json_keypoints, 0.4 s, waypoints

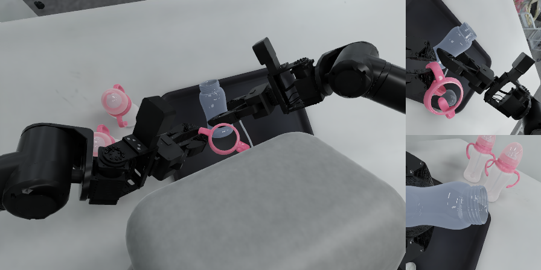R 320 -36 78, -1 80 -60, 54 -50 -68, 59. L 262 8 200, 30 -64 -71, -78 -60 21, 10. Camera 148 25 826, 17 -3 -98, -17 -99 0
{"right": {"points": [322.3, -132.0, 150.0, 299.4, -16.6, 104.2, 341.6, -56.0, 51.0]}, "left": {"points": [225.6, 85.2, 284.6, 250.5, -0.6, 203.1, 273.7, 17.2, 197.0]}}

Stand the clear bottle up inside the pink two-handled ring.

{"right": {"points": [325.9, -135.4, 144.9, 311.2, -26.4, 93.3, 338.7, -40.3, 70.4]}, "left": {"points": [230.4, 85.2, 284.6, 259.1, 2.4, 202.0, 274.7, 14.3, 197.9]}}
